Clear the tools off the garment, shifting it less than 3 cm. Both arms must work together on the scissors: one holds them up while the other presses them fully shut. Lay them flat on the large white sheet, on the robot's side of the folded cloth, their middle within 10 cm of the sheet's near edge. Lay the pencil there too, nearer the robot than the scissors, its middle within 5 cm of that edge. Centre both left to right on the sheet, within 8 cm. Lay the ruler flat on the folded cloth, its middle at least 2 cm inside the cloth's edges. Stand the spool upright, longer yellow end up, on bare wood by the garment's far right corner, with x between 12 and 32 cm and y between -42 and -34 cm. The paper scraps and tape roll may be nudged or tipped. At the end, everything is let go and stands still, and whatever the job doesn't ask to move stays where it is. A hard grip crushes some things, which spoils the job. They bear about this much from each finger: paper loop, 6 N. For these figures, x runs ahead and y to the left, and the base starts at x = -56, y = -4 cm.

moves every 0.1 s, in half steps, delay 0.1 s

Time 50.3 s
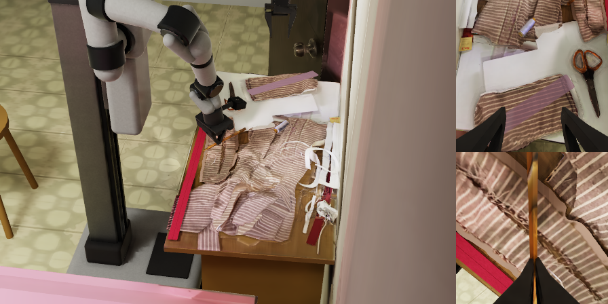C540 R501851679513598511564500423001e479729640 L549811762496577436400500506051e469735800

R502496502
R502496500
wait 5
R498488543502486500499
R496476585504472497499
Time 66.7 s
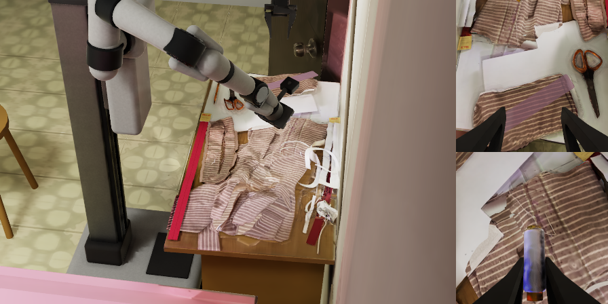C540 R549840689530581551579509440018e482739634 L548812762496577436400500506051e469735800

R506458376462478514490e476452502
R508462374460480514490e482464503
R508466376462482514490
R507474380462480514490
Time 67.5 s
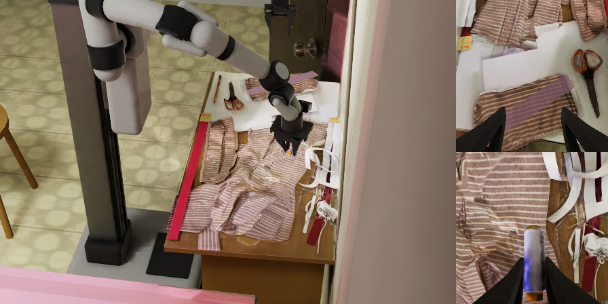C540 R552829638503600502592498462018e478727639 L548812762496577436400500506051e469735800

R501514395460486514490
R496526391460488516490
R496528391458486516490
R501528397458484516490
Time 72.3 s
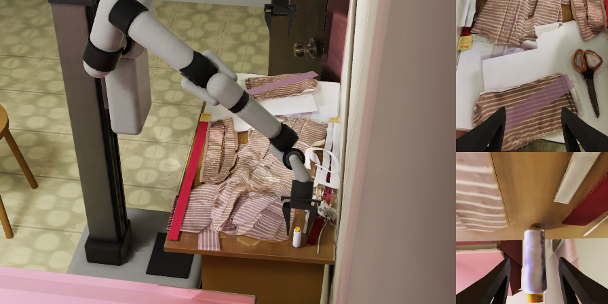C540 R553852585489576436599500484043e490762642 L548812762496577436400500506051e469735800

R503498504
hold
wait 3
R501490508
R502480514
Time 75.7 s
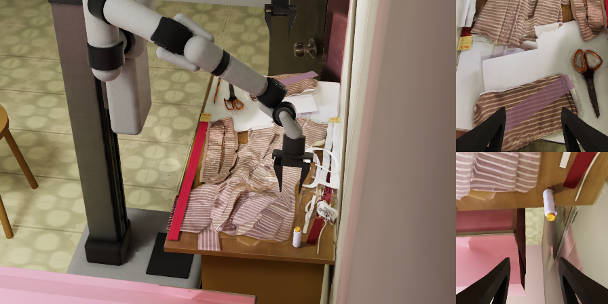C540 R547823596494588453599499485043e475731631 L548812762496577436400500506051e469735800

done
